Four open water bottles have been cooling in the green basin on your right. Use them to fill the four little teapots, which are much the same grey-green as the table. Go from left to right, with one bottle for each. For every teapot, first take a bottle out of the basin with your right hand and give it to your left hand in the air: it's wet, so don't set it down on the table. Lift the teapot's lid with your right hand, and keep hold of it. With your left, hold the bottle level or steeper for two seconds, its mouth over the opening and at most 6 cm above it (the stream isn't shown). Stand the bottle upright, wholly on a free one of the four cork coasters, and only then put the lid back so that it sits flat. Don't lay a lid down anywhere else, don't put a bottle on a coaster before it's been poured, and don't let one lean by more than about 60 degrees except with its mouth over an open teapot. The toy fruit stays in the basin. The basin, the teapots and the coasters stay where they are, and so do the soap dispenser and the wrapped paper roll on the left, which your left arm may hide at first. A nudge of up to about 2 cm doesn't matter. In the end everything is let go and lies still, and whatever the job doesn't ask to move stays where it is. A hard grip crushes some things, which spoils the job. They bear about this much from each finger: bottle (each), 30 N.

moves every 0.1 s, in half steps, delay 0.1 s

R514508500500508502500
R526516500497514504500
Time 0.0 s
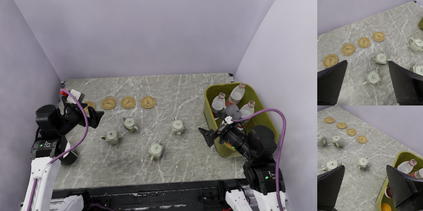C555 R546648341442515580578482560086 L434659363544524587590498455085

R551528501495528505500
R565536497495536507500
R574544495492542511474
R576548495490544512474
R574550495489542514482
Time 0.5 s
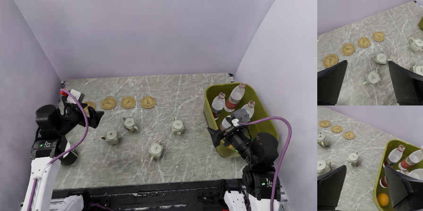C555 R557654342461515591590484541070 L434659363544524587590498455085

R572550496489540514500
R570552494491540515500
R566550493491538515500
R565550497493536515500
R566548503493536515500
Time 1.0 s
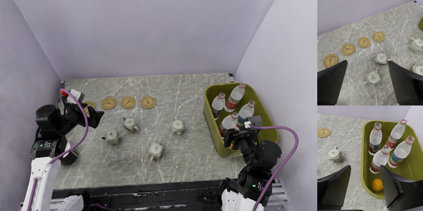C555 R574664342491519598599492510061 L434659363544524587590498455085

R544534506496524511500
R529522521501516508500
R522510534504512503500
R525512543504514503500
R529510544504514503500
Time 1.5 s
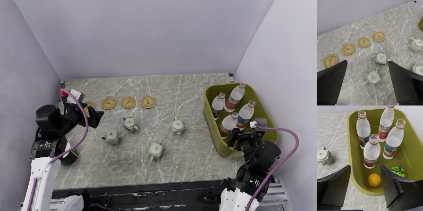C555 R582672344503524597600498497061 L434659363544524587590498455085

R530504538504516503500
R525496533506512499500
R515492529508508499500
R510492526508504499500
R508494526508504499500
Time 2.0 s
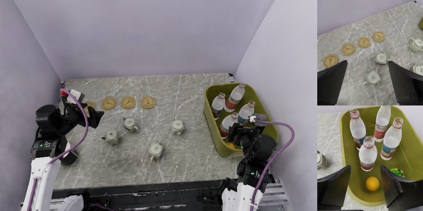C555 R585675349508526596600499492061 L434659363544524587590498455085

R506494525506502499500
R503496527506502501500
R504494521506502501500
R504492515506502501500
R503490509506502499500
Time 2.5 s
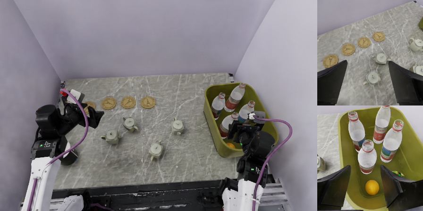C555 R586676352509526596600499491061 L434659363544524587590498455085

R501490508506502499500
R501492506
R501492506
R501494504
R499494504
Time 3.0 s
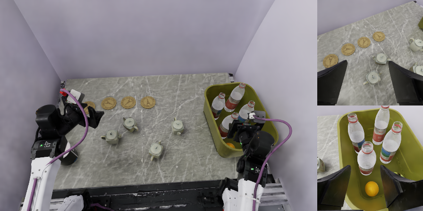C555 R586675353509524597600499491061 L434659363544524587590498455085

hold
hold
hold
hold
hold
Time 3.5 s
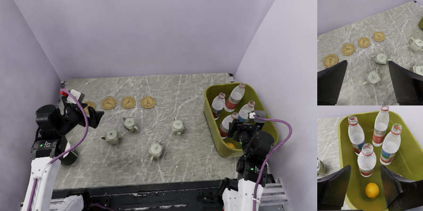C555 R586675354510522597600499490061 L434659363544524587590498455085

R503508519
R506514538
R510522559
R514524569500500502500
R515514567
R513502565508502499500
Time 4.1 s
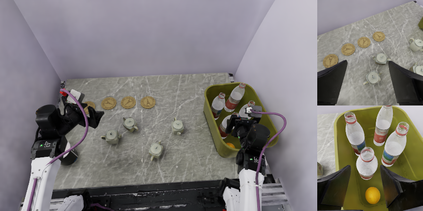C555 R587681362508528596600500491061 L434659363544524587590498455085

R509492554511502498500
R506490546513502496500
R505486529511502496495
R504484515509502497495
R503478507509502497490
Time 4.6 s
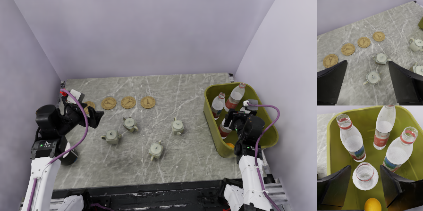C555 R588685371509528595600501491058 L434659363544524587590498455085

R502480502509500497490
R502484502507500497490
R500486500504500499490
R500490500502500498490
R500492500502500498490
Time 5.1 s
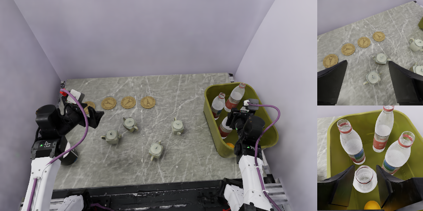C555 R589684371509526596600500490042 L434659363544524587590498455085

R500494500502500500490
R500496500500500500490
R500496500500500500490
R500500500500500500490
R500500500500500500490
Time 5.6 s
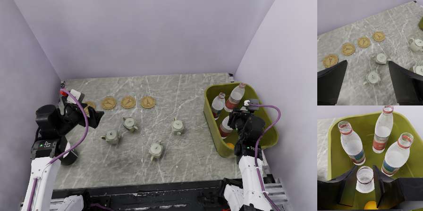C555 R589683371510525596600500490030 L434659363544524587590498455085

R500500500498500500491
R500500500498500500495
R500500500498500500495
R497478493507500497495
R496456487513498494505
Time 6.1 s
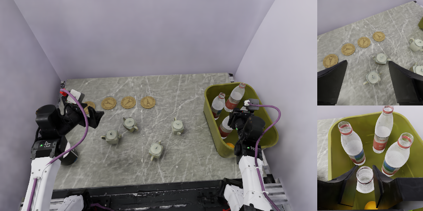C555 R589683371510524596599500490029 L434659363544524587590498455085

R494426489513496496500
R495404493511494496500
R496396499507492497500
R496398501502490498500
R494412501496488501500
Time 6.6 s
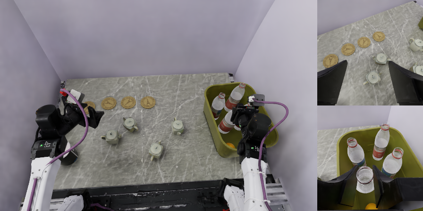C555 R588667370509517598600499491029 L434659363544524587590498455085

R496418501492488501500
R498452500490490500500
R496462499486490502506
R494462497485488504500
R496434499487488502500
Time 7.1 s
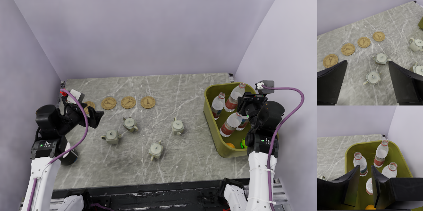C555 R587650371504516599600499496022 L434659363544524587590498455085

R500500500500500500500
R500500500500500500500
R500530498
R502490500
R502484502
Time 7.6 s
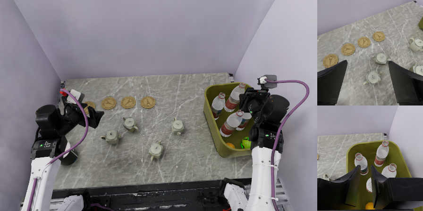C555 R587647372502519598600499498021 L434659363544524587590498455085

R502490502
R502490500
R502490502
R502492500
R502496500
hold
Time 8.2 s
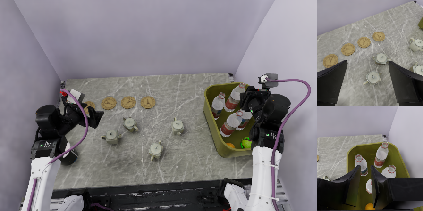C555 R587646372502518598600499498021 L434659363544524587590498455085

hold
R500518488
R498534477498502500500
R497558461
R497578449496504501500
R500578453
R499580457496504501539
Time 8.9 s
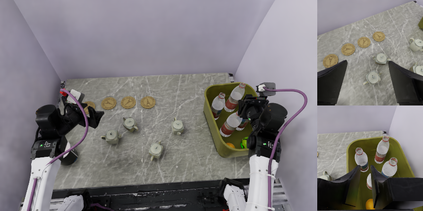C555 R586652366504519598600499497021 L434659363544524587590498455085

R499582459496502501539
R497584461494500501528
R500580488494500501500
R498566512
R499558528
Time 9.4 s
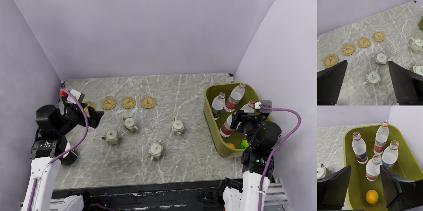C555 R586664358507520598600499493059 L434659363544524587590498455085

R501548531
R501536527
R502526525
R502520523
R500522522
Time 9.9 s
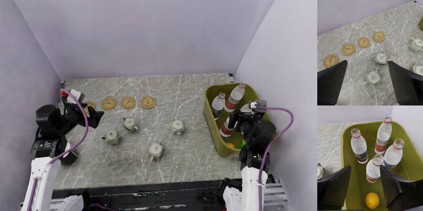C555 R586669362505521598600499495059 L434659363544524587590498455085

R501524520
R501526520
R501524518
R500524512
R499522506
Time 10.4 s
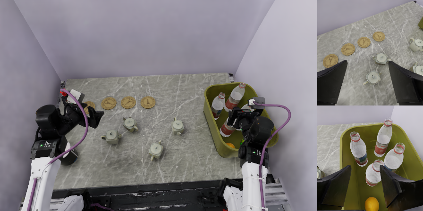C555 R587670366505520598600499495059 L434659363544524587590498455085

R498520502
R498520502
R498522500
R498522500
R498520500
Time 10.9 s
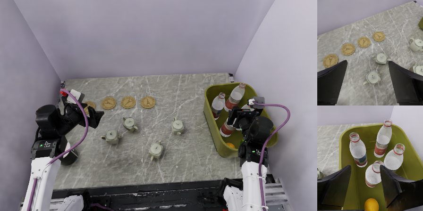C555 R587671367505520598600499495059 L434659363544524587590498455085

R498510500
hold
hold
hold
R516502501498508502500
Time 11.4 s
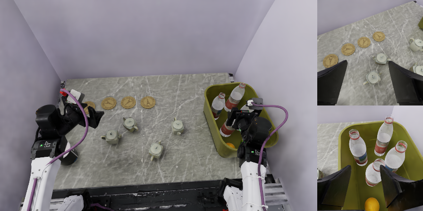C555 R586673367505521598600499495059 L434659363544524587590498455085

R532506502495514503500
R546518506495520503500
R551524511495522503500
R543520509498518502500
R532520514498512502500
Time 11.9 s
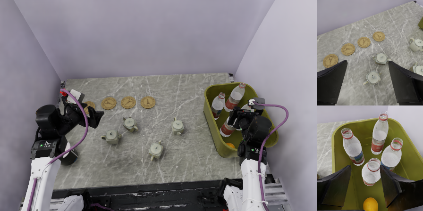C555 R590676368511523597599500488059 L434659363544524587590498455085

R521518518500508500500
R519518520502506500500
R515514517
R514508513
R512502512
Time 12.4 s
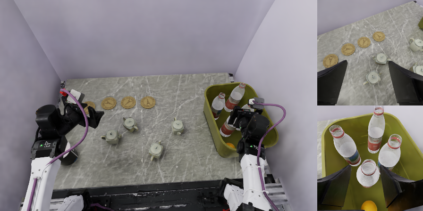C555 R593681371515526596599500485059 L434659363544524587590498455085

R510498514
R511500516
R509506518
R506504513
R505500507500502498494
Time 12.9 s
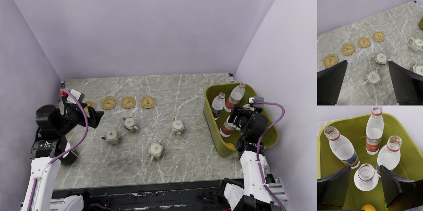C555 R595683374516525595599500484059 L434659363544524587590498455085

R502496502500500498494
R502496502500500500488
R502498502500500500488
R502498502500500500488
R502498502500500500488
